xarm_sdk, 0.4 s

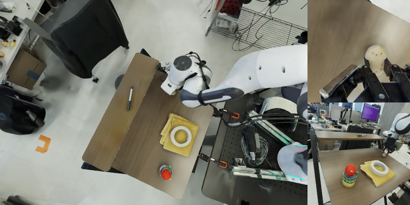R 649 -144 26, 0 0 -100, -91 -41 0, 30. Camera 643 166 949, 9 -21 -97, -92 -38 0
arm.set_servo_cartesian([648.8, -144.4, 25.8, 179.9, 0.1, -65.9])
arm.set_gripper_position(288)

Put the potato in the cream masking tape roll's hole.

arm.set_servo_cartesian([627.7, -105.8, 74.6, 180.2, 0.1, -59.9])
arm.set_gripper_position(0)
